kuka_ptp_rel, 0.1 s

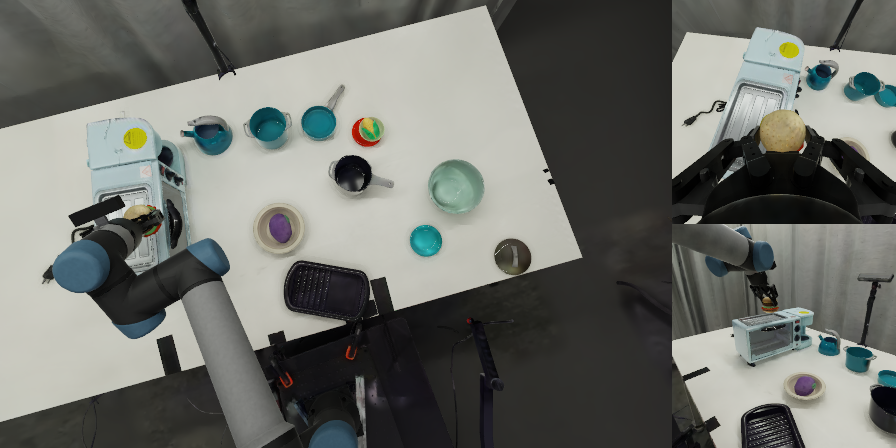R joints -169 -75 90 -132 -93 6, 656 244 300, 45 3 -89, 6 -100 0, 66. Camera 368 -140 1138, 15 -5 -99, -34 -94 0

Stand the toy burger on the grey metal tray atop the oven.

PTP_REL {A1 0.52, A2 1.05, A3 -0.14, A4 -1.08, A5 0.08, A6 -0.33}
GRIP(25.5)
